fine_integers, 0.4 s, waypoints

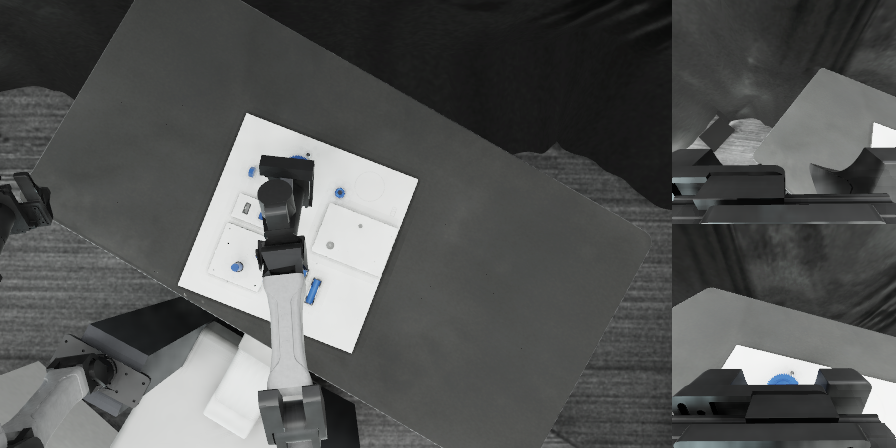R 542 85 59, 77 30 -57, 37 -93 0, 30. L 274 451 221, 60 44 -67, 57 -82 -3, 74. Camera 442 -57 1194, 4 2 -100, 47 -88 0
54185,8549,5932,-25923,-4980,-13627,2989,27447,45144,22129,-25394,-7726,-11070,7393

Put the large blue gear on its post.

54320,8643,5861,-25861,-4908,-13728,1418,27446,45119,22138,-25407,-7733,-11060,7393
